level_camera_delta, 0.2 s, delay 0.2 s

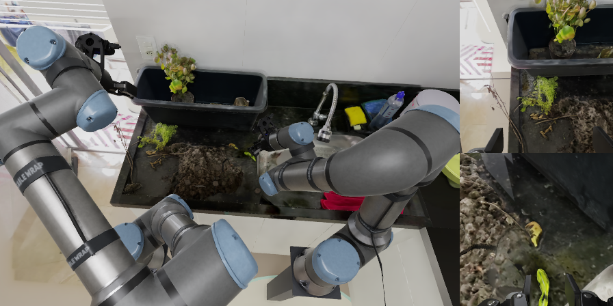R 113 914 620, -44 82 37, 66 1 76, 37. L -323 550 555, 2 86 50, 100 3 -9, 87. Camera 993, 1 84 54, 100 -1 0

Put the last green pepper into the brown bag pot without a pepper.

R509518487500500500501 L500500500500500500501
